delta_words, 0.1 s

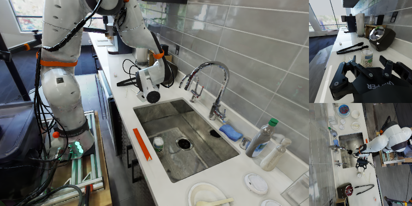R -21 493 952, -12 27 96, 99 5 11, 88. Camera 803, 3 57 82, 100 -6 0

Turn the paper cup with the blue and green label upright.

R right 8 down 22 away 8 tipaway 5 tipleft 3
